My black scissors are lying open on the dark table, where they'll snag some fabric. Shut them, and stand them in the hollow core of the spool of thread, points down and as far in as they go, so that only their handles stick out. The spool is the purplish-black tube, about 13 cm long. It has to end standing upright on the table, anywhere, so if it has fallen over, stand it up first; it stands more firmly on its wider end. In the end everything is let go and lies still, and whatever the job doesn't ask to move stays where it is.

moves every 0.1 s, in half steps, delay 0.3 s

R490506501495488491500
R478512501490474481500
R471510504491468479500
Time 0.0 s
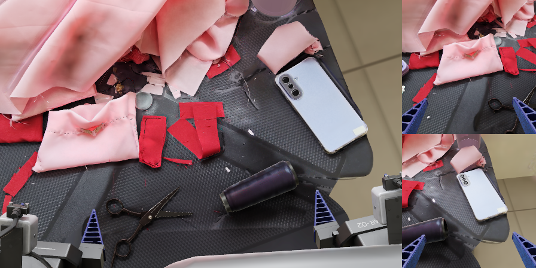C576 R554693285481559579597501523104e582629170 L447694276507560580600500492103e441629158

R471510504493470479500
R471510502491470479500
R471510502491470479500
R471508504490470481495
R471510504490470481495
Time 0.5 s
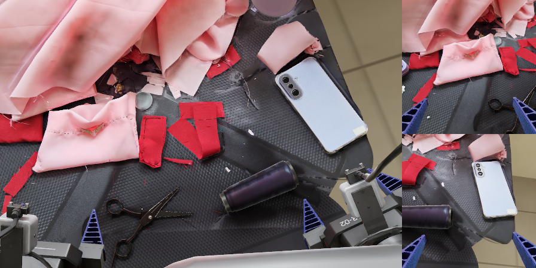C576 R549697284475569568588488545104e589634179 L447694276507560580600500492103e441629158

R471510506491468479500
R471512502491470479500
R473512503491470479500
R473514503491470479500
R473512505491470479500
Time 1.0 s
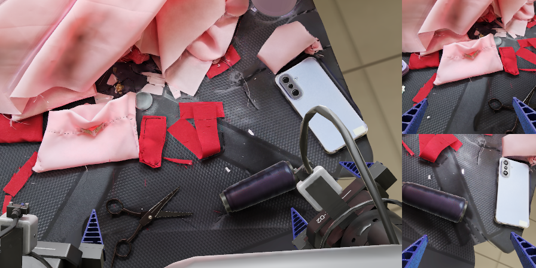C576 R543700284473580554571479567099e595642193 L447694276507560580600500492103e441629158

R471512502490470481500
R471512504490470481495
R473514503489470478495
R471512502489470478500
R471512502491470479500
